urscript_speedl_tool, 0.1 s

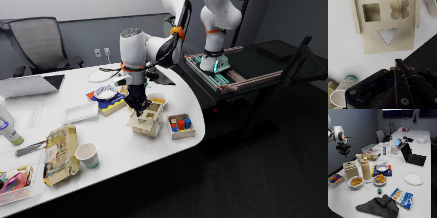R -112 515 517, -2 99 -10, 93 -2 -38, 0. Camera 732, 0 68 73, 100 0 0

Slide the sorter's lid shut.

speedl(in_tool([-0.018, 0.006, 0.103, -0.02, -0.01, -0.13]), a=5)
rq_move(255)
